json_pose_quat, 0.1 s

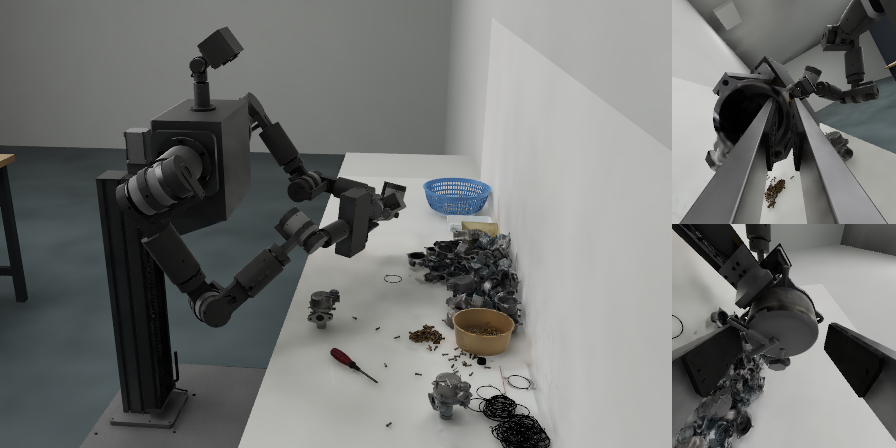R 442 4 241, 40 91 -4, 9 0 100, 70. L 418 27 229, -19 -93 33, -87 0 -50, 10. Camera 527 -1775 853, -10 93 -34, 99 10 0
{"right": {"position": [0.442, 0.004, 0.241], "rotation": [0.114, 0.177, 0.698, 0.684], "gripper": 0.070}, "left": {"position": [0.418, 0.027, 0.229], "rotation": [0.464, 0.229, -0.532, 0.670], "gripper": 0.010}}

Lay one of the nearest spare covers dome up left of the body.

{"right": {"position": [0.442, 0.005, 0.241], "rotation": [0.111, 0.180, 0.699, 0.683], "gripper": 0.029}, "left": {"position": [0.418, 0.029, 0.227], "rotation": [0.462, 0.231, -0.534, 0.670], "gripper": 0.000}}
